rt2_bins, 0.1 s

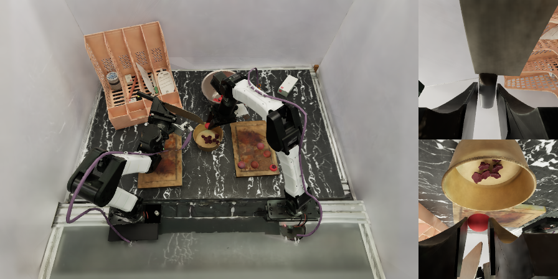R 343 -1 111, -7 23 -97, -97 -25 1, 26. L 377 209 227, 99 -16 4, 8 31 -95, 22. Camera -203 23 971, 48 -1 -88, -4 -100 -1

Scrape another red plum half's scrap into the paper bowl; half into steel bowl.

0 134 123 134 127 118 129 188 128 128 128 128 128 128 255
